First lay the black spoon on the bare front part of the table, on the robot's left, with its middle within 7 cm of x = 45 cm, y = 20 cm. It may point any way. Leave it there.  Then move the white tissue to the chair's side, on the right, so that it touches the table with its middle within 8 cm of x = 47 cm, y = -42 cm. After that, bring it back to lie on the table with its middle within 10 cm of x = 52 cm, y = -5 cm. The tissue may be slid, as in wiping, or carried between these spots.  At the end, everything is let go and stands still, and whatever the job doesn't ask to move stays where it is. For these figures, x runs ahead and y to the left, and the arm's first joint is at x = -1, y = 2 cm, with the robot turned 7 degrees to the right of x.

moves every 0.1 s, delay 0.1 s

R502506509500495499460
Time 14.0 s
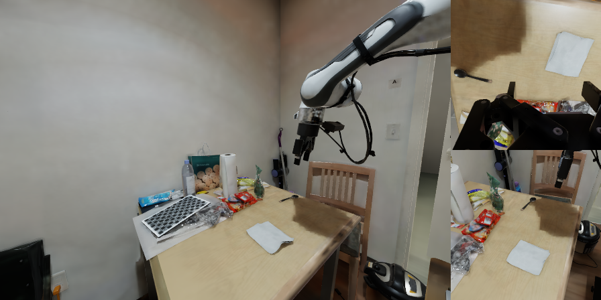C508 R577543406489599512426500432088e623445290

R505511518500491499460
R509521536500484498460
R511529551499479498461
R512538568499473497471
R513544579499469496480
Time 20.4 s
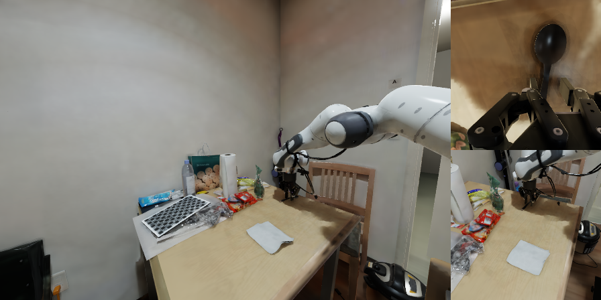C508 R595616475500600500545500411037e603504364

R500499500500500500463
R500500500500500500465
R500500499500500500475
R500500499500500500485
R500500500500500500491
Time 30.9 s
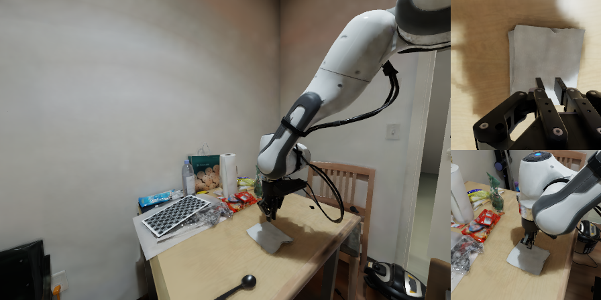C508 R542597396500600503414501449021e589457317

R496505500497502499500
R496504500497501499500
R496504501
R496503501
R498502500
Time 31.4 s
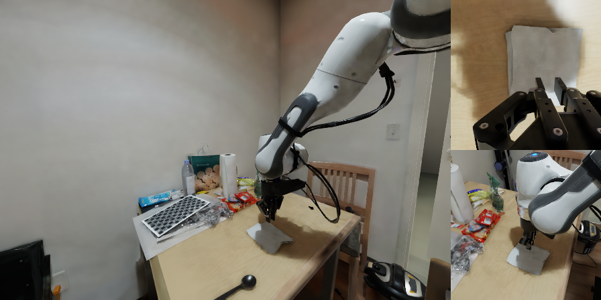C508 R542598396500600501413500450021e588458317

hold
hold
R499499498
R499499498
R499499498
hold
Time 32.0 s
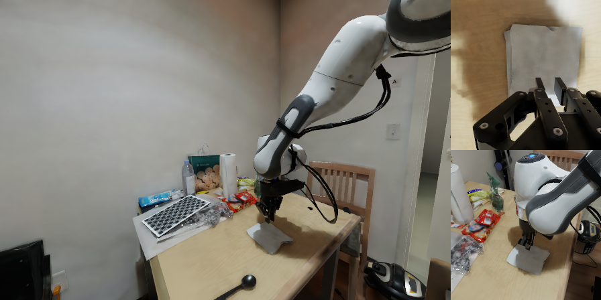C508 R541599396501600500413501450021e587458318

hold
hold
hold
hold
R501508500
R502517499
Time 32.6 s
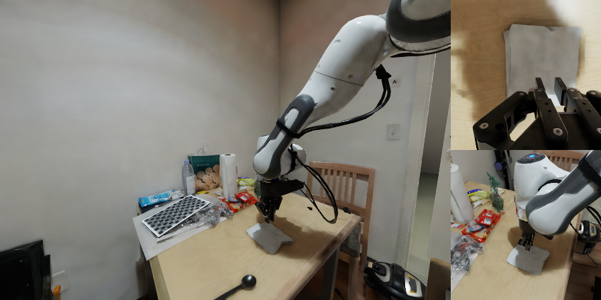C508 R541599396500600500414500450021e586459318

R502527500
R502534501
R501536503
R501534504
R501527506
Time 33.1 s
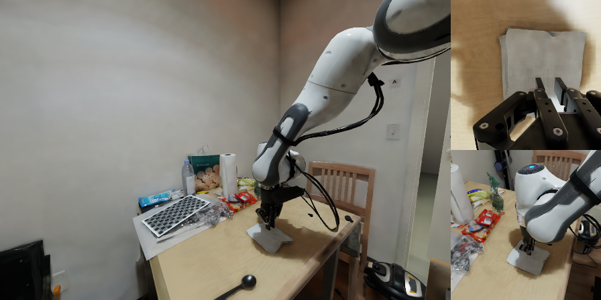C508 R541607394501600499414500450021e583461320

R501521507
R500514508
R499509508
R504506512
R509505516
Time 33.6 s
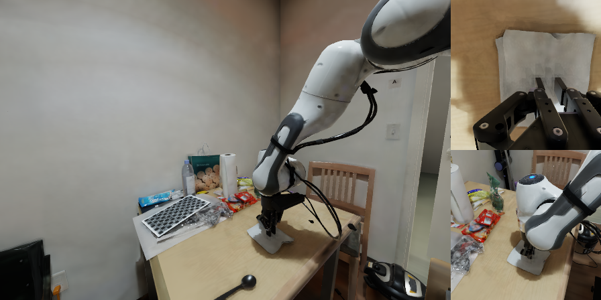C508 R542612394501600499414500450021e581464323

R520505523
R528505529
R540505537
R548505543
R556506549
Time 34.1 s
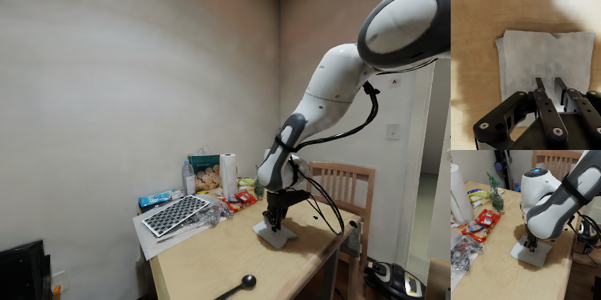C508 R551612401501600499414500450021e584464326

R560506552
R562506552
R562506552
R561507551
R560507550
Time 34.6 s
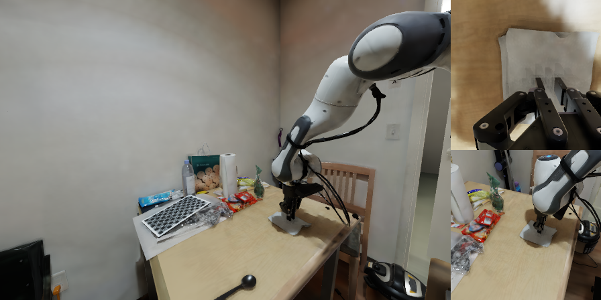C508 R574611419500600501413500450021e591466335

R560507551
R561507551
R559507550
R557508549
R550509544
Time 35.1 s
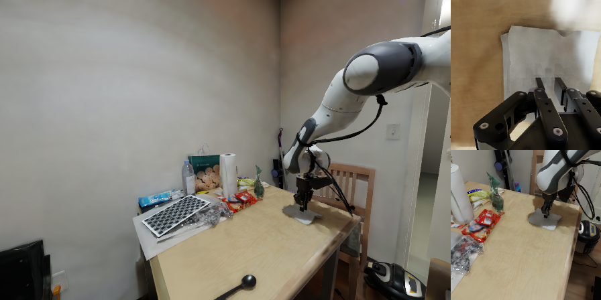C508 R598611436500600501413500450021e599471344

R543509539
R532509531
R524509525
R514509517
R507508511
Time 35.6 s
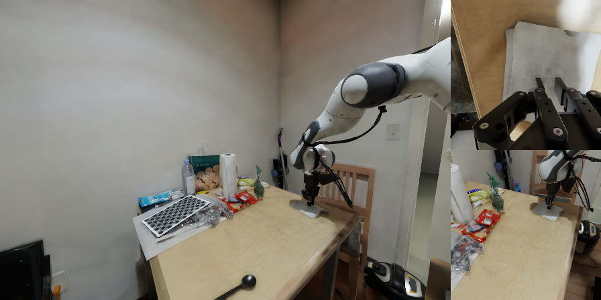C508 R612611447500600501414500450021e604477350

R503508506
R502507504
R503506503
R503504502
R502503501
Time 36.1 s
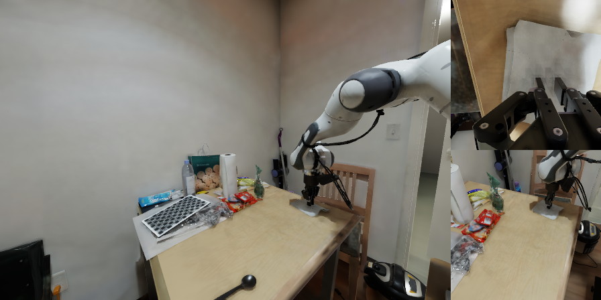C508 R613612449500600500414500449021e604479352

R501503500
R501503499
R500502499
R500502499
R500502499
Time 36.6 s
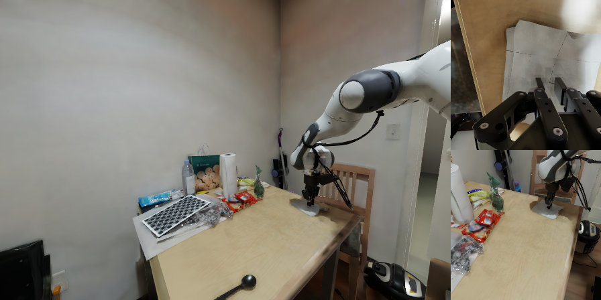C508 R614613449500600500414500450021e605479352

R500502499
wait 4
R494501495
R488501490
R477501482
R467500473
R453499461
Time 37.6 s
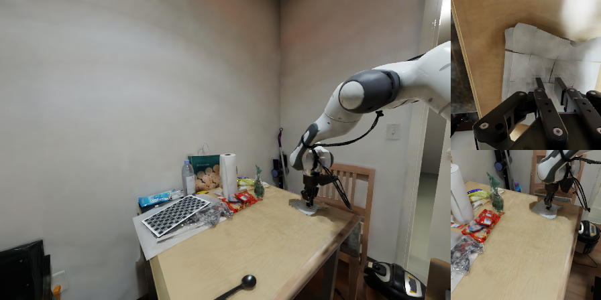C508 R611613448500600500414500449021e604479352

R443498451
R436498442
R435498437
R436497435
R438497434
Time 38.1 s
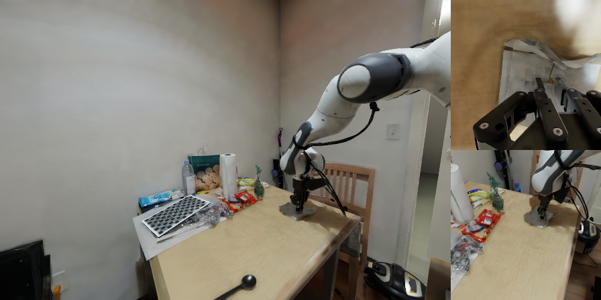C508 R590614436499600500414499448021e596474345

R440497435
R441497436
R442497436
R443497437
R446497440
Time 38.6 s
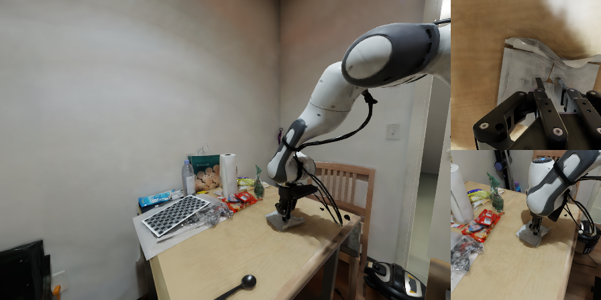C508 R565614417499600500414499448021e588468335

R449497443
R457497450
R463497456
R474497465
R482497471
